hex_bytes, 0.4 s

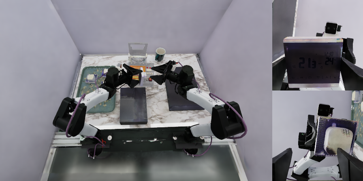R 106 573 450, -84 2 54, 1 100 -3, 77. L 20 619 457, 77 19 61, 9 -98 18, 87. Camera 851, 0 87 49, 100 0 0

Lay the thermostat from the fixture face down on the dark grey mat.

80E8007FD8008008002407F080280D8037EE8013B8
